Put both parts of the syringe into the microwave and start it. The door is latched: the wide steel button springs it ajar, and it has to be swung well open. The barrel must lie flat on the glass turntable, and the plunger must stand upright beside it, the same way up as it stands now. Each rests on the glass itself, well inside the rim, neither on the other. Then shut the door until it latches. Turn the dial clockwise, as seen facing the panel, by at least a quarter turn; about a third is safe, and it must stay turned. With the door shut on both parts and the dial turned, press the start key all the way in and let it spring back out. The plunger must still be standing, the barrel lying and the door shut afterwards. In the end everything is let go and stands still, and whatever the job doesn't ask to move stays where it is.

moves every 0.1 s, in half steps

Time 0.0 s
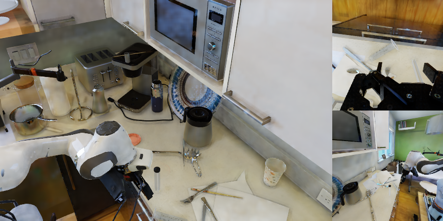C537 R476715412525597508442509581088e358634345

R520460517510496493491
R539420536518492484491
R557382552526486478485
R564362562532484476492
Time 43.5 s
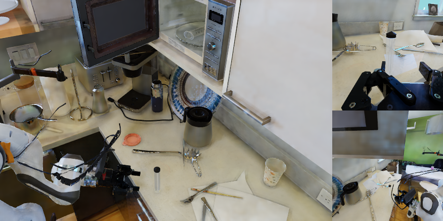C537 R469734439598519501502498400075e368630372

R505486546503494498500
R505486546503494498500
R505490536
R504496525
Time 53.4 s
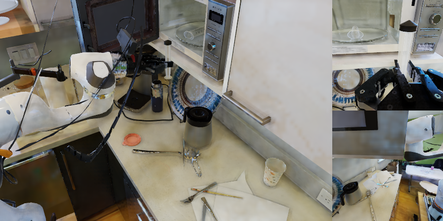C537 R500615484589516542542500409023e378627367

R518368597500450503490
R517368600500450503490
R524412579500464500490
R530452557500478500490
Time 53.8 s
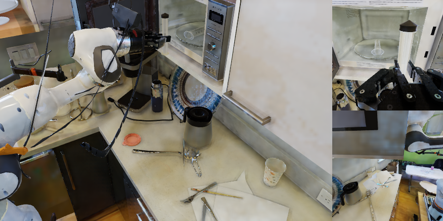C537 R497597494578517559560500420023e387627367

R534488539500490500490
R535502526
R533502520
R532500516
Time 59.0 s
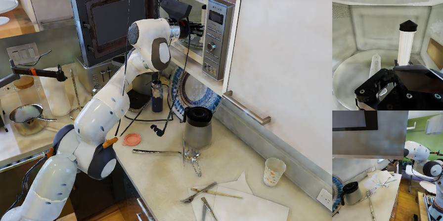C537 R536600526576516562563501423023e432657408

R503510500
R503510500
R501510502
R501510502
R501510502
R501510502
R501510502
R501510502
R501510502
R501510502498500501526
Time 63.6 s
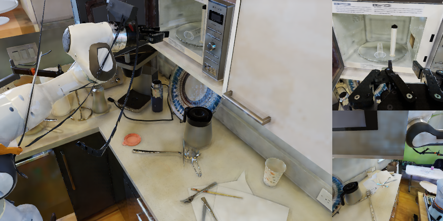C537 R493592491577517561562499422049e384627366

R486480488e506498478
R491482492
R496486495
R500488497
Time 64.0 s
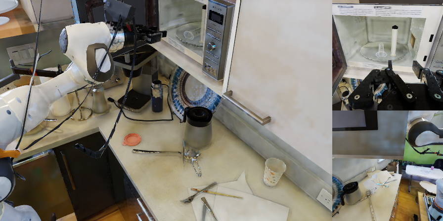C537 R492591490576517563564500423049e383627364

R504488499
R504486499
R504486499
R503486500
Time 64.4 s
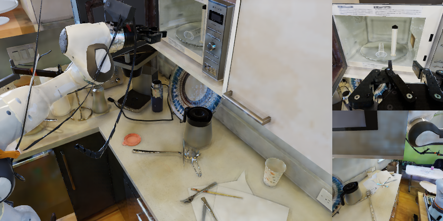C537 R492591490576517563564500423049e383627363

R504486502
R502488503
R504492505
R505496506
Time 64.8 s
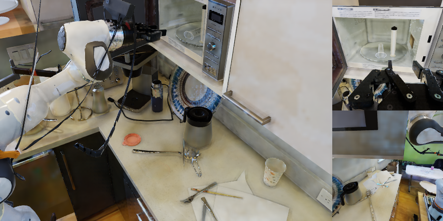C537 R491589489576517562563501423049e384627363

R506500508
R506502508
R505502506
R502500503
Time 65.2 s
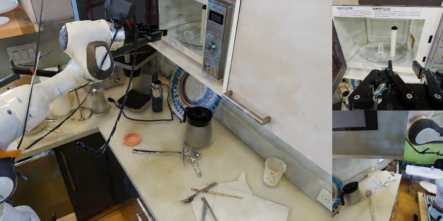C537 R492589490576518562563500423049e384627364

hold
hold
hold
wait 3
R470500490500504500490
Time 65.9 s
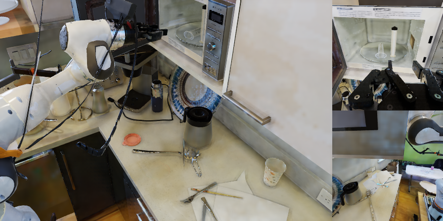C537 R492589490576517562563500423048e384627364

R441500482500506500490
R414500472501508502493
R423506468502510503500
R419512458501512504491
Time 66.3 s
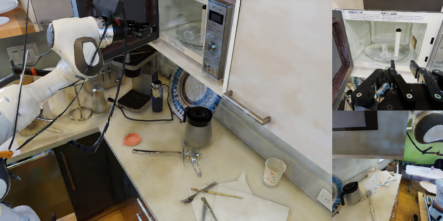C537 R482587490576516562563499423038e380627361

R418518451500514503491
R413520450500516503493
R431520454501516502500
R430522453501516502490
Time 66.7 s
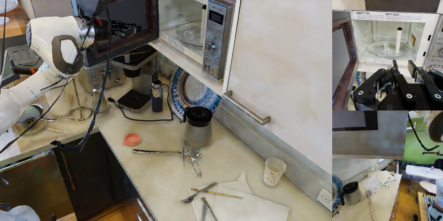C537 R470586487578517560561499421029e372628357

R427522452501516502490
R418522451502516503493
R435522456501516502500
R431520454501516502490
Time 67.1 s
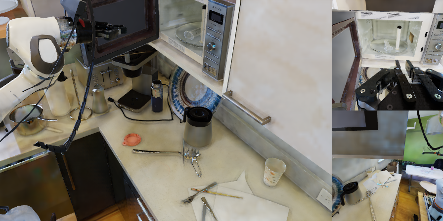C537 R458586483580517557558499418019e364631352

R428522454501518502490
R421520454501518502493
R437520460503516500500e447526472
R434520462503516500493e448528474
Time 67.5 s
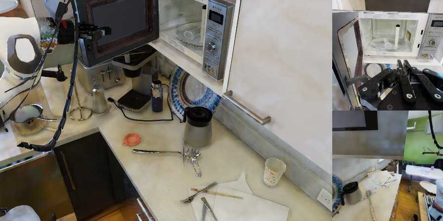C537 R448586479582518554555499416010e358633349

R430522467503514500492
R417522472501514502493
R436522478501512502500
R431520492501510502500
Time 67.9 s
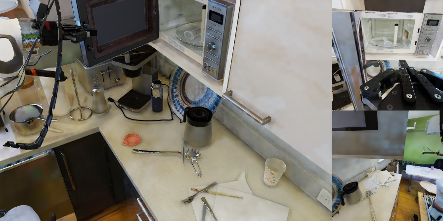C537 R436586476585517550551499414003e353636346

R429520506501508502500
R420518517502508503490
R418514531504508502497
R420510540504508502500
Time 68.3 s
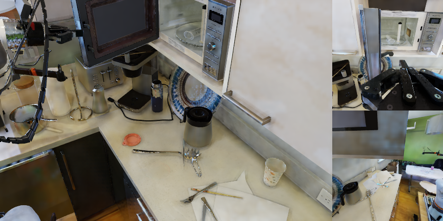C537 R423588479585518550551499414000e350638347

R425508546503508500500
R435506556503508500500
R442504569502508503500
R454502569502508503500
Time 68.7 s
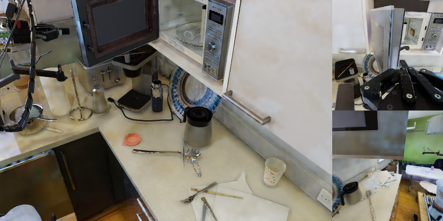C537 R410588486586517549550498413000e348638351

R480502577502506503500
R505500584502506503500
R542500576502506503500
R568502564502506503500
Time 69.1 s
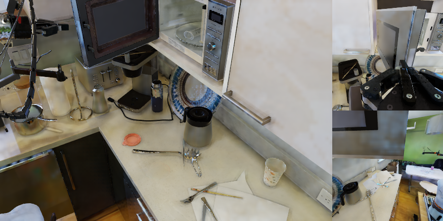C537 R408588495586517548549498413000e349637359

R582502529502504503500
R580502500
R576500475
R576504458
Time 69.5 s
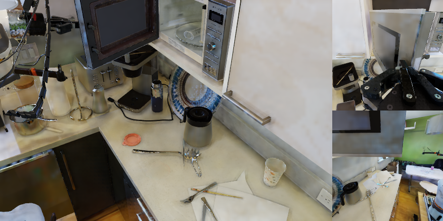C537 R422586496587518546547501412000e353634362

R571514454
R574518452
R577520450
R580520447
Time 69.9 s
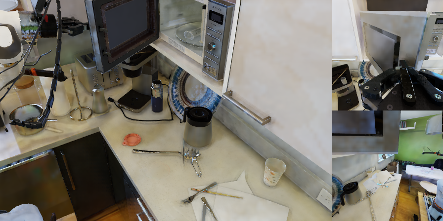C537 R432586490586518547547501412000e355634358

R558520461
R560520463
R562520463
R573520458
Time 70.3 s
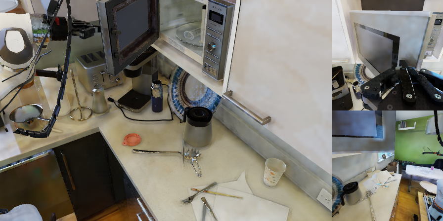C537 R444586484587518546547501412000e356633355

R559520466
R564520469
R567518472
R580518473
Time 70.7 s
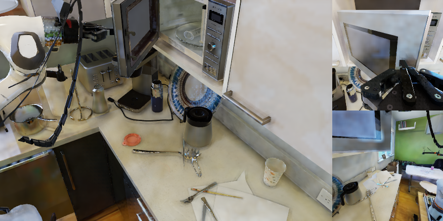C537 R455586478587517546546500411000e358633354

R564518482
R570518487
R575516494
R585514494
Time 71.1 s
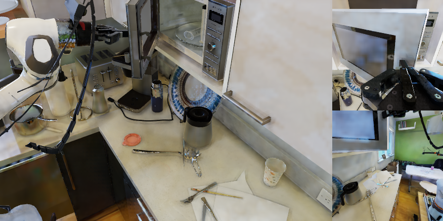C537 R466587475587517545546500411000e361632354

R570514497
R574512502
R578510507
R588504507
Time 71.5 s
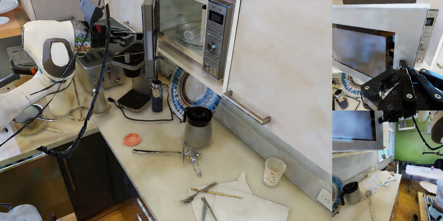C537 R477589474587518546547500412000e366630356

R573500508
R580498513
R585496516
R596494518
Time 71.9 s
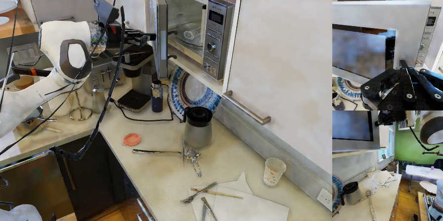C537 R488589475587519546547500412000e373628359

R606492521
R609492526
R600492527
R600490533
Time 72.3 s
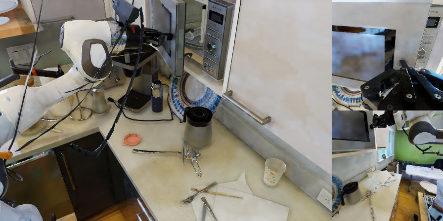C537 R502590477587519546547500412000e382627364

R596488535
R574486529
R570486530
R564486529
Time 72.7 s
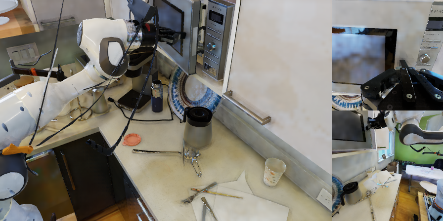C537 R513590481587520546547500412000e391627369

R554486525
R546486521
R538486517
R530486513
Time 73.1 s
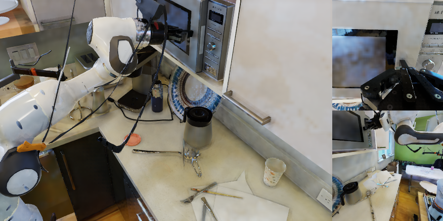C537 R518590484587519546547500412000e397628373

R523488510
R519490508
R516492508
R519492508
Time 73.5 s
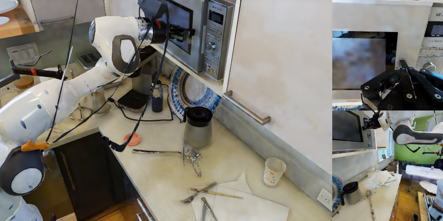C537 R520589484587519547547500412000e398628374

R522494509
R526496511
R527496512
R527496512
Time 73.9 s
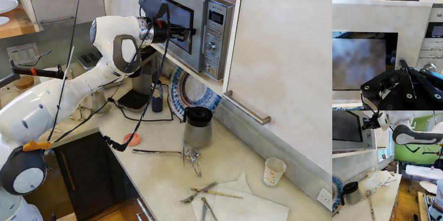C537 R520589485587518547547500412000e399628374

R528496514
R531498514
R534498515
R538500517
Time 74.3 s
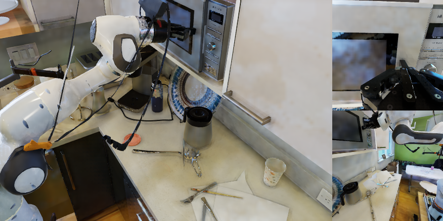C537 R520589485587518546547500412000e399628374

R540500517
R536500515
R534500515
R528500511
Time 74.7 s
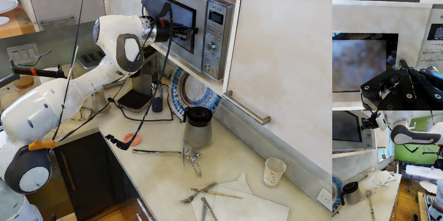C537 R523589486587518547547500412000e402629376

R524500509
R516498505
R514498505
R514498505
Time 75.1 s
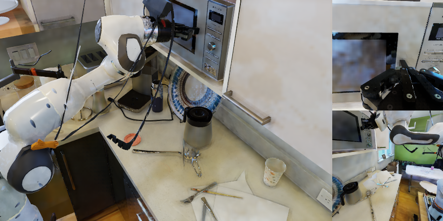C537 R523589487587518547547500412000e402629376

R514498505
R514498505
R514498505
R514498505
R514498505
R514498505
R514498505
R494500482502500499514
R473504460502500499508
R473504460502500499505
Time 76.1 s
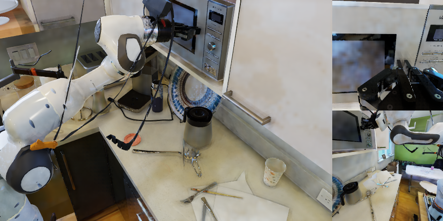C537 R523588485587517546547499412010e402629375

R476518438500496490514
R483530418500492483517
R488534421499494486514
R501542412497494482524
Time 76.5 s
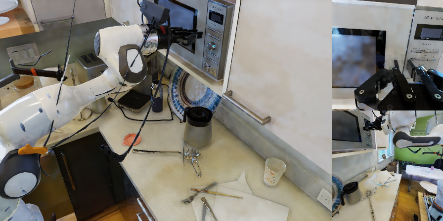C537 R524589480587511549550496413025e398628372

R504542415496492481520
R504540419497492480517
R514536435497494482513
R516532451498494487506
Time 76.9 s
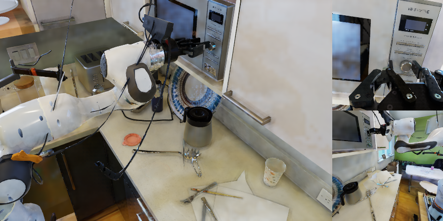C537 R528593470585503552552488415049e395627369

R509522468498496491500
R506514485499498496500
R508508497
R510506503
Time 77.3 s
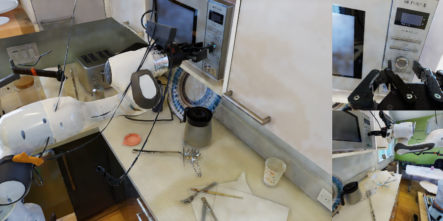C537 R530595468585502553552486416051e396627369

R512502506
R510498503
R512494503
R512494503
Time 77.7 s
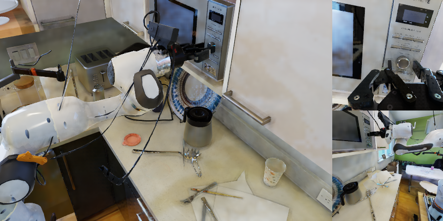C537 R532596469585502553553485416051e398627369

R514494505
R511494504
R507494500
R503494498
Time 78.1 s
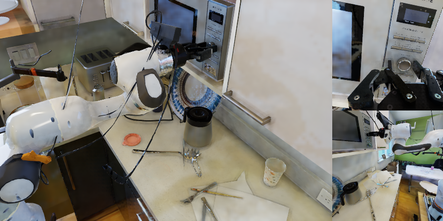C537 R534596470585502553553485416051e400628370

R501494494
R499494496
R498494494
R499496496
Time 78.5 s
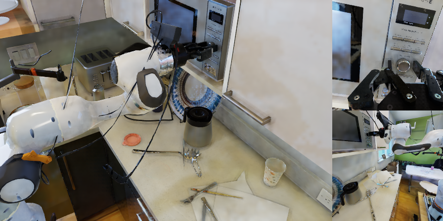C537 R534596470585501553552485416051e400628370

R498498497
hold
hold
hold
